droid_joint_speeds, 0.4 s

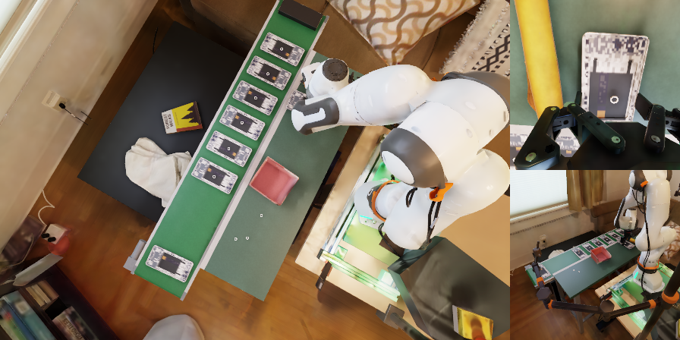R joints -9 18 -13 -151 22 169 -52, 378 -187 306, 1 -1 -100, -14 99 -1, 80. Camera 374 217 1407, 5 -8 -100, -85 -52 0

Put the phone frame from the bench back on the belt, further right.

[0.27, -0.23, -0.08, -0.06, -0.34, -0.15, 0.51, 0.56]
